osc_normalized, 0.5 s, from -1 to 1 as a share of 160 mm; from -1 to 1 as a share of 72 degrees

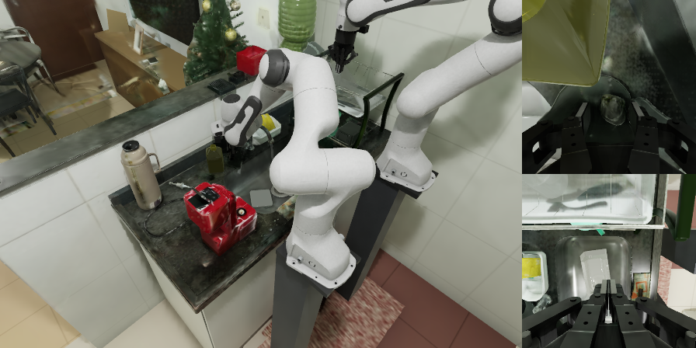R 344 -285 438, 0 1 -100, -100 0 0, 1. L 622 82 37, 16 -3 -99, 86 -49 16, 42. Camera -295 760 1007, 52 -49 -70, -69 -72 0

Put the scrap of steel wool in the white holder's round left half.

[0.000, 0.000, 0.000, 0.000, 0.000, 0.000, 1.00, -0.002, 0.004, 0.003, 0.000, 0.000, 0.000, 0.02]
